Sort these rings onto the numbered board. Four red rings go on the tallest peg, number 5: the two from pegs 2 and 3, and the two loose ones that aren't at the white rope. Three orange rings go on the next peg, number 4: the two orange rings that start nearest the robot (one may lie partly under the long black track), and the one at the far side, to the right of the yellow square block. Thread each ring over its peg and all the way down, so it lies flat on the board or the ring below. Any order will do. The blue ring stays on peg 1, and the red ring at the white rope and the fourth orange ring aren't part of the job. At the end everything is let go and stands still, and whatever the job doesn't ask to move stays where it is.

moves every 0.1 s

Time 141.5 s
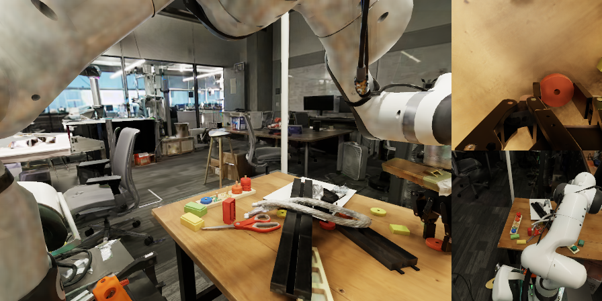C512 R614580359500600500495500600036e510466323

R498491499500500500464
R497483499
R496466500500499500490
R495452501500498500490
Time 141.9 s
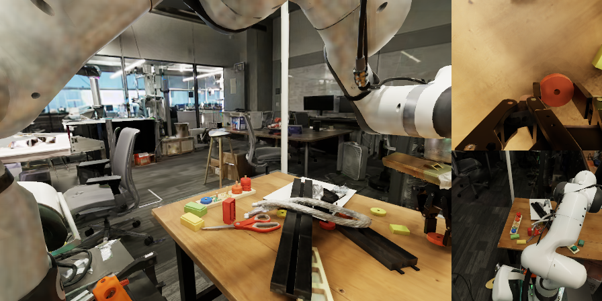C512 R615575359501600501495499600036e509462322

R479447511500495501490
R465447520500492502490
R454464526499491502490
R449479528499490502490
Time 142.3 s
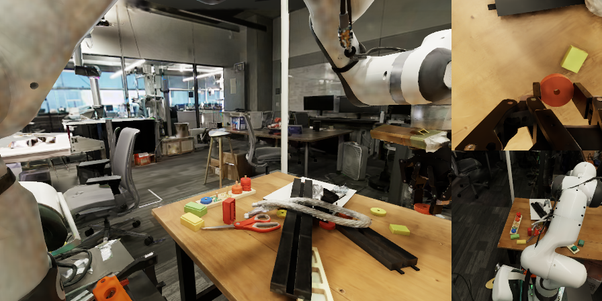C512 R607561366501600501491499600036e503452323

R449492526499491502490
R464499516499494501490
R469500516500494500490
R470500518501495499490
